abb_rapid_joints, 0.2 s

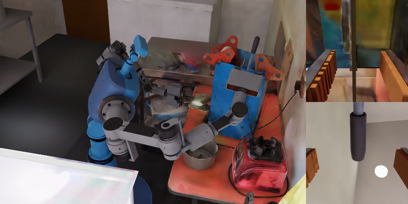R joints 40 53 -60 32 -36 -101, 703 -171 543, 47 78 41, -87 48 10, 55. L joints 17 29 -105 91 36 -61, 552 197 117, 82 -57 0, 0 0 -100, 32. Base. Camera 99 -1430 1245, 11 82 -56, 99 -14 0
T_ROB_R: MoveAbsJ [39.9,53.1,-59.8,32.0,-36.3,-100.6], vmax, fine, tool0;
T_ROB_R: g_MoveTo 54.7;
T_ROB_L: MoveAbsJ [17.0,29.2,-104.6,91.4,35.9,-61.4], vmax, fine, tool0;
T_ROB_L: g_MoveTo 31.5;
Set_base [0.0,0.0,0.0];

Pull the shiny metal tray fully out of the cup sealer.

T_ROB_L: MoveAbsJ [19.2,24.4,-108.1,94.5,37.6,-63.4], vmax, fine, tool0;
T_ROB_L: g_MoveTo 30.8;
